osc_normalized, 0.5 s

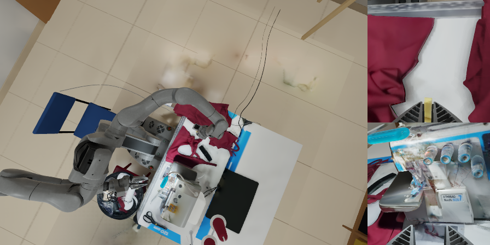R 206 -168 184, 80 32 -50, 23 -94 -24, 33. L 417 325 75, -17 -10 -98, 1 99 -10, 8. Camera 310 282 1206, -3 6 -100, 91 42 0

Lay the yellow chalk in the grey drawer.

[0.000, 0.000, 0.000, 0.000, 0.000, 0.000, 0.44, -0.306, 0.179, -0.019, -0.052, 0.116, -0.019, 0.90]
